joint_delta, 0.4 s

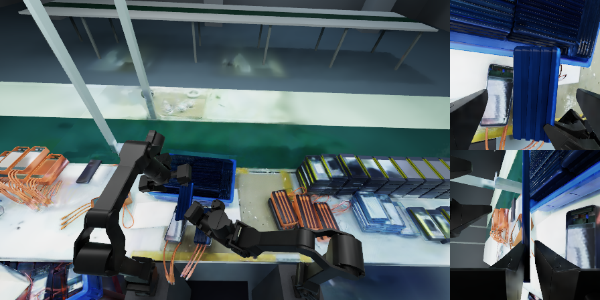R joints 70 92 41 32 16 82, 200 138 151, 57 77 -30, 1 -37 -93, 6. L joints -4 85 84 -80 18 -11, 273 195 202, 13 -32 -94, 6 -94 33, 85. Camera -102 30 815, 68 -2 -73, 1 -100 3

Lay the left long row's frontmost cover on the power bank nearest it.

R500498502500499503494 L500500501500500500501
